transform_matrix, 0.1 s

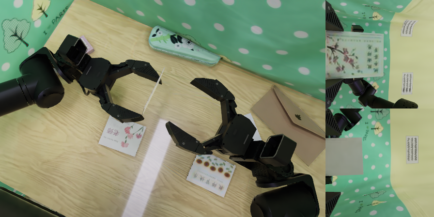R 342 -35 232, 15 96 22, 99 -14 -6, 102. L 333 11 191, -6 -98 20, -100 6 0, 88. Camera 184 -72 765, 23 9 -97, 38 -93 0
right matrix: 0.024 0.989 0.148 0.342 -0.228 -0.139 0.964 -0.035 0.973 -0.057 0.222 0.232; gripper: 0.102
left matrix: 0.017 -0.998 -0.059 0.333 0.203 0.061 -0.977 0.011 0.979 0.005 0.203 0.191; gripper: 0.088

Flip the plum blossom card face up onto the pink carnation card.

right matrix: 0.058 0.980 0.189 0.345 -0.140 -0.179 0.974 -0.066 0.988 -0.083 0.127 0.213
left matrix: 0.010 -0.998 -0.060 0.322 0.101 0.061 -0.993 0.029 0.995 0.004 0.102 0.178; gripper: 0.077
